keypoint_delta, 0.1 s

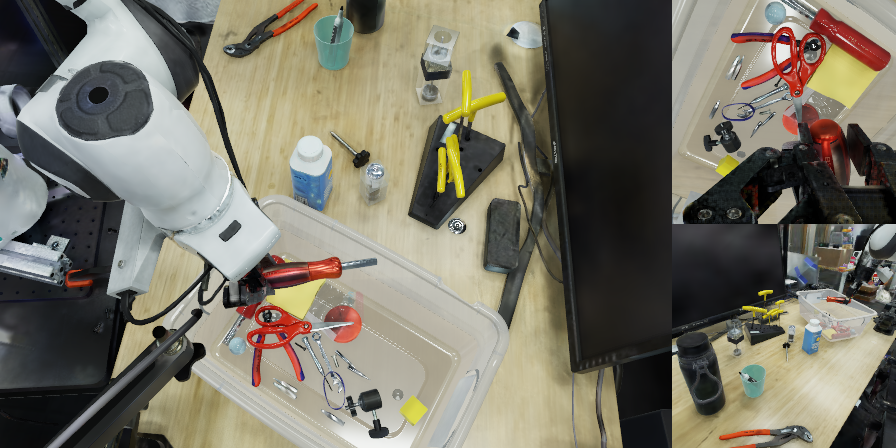R -88 630 244, 22 97 -3, 1 2 100, 32. Camera 815, 0 89 45, 100 0 0

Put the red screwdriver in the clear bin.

R584564446487503519490502456
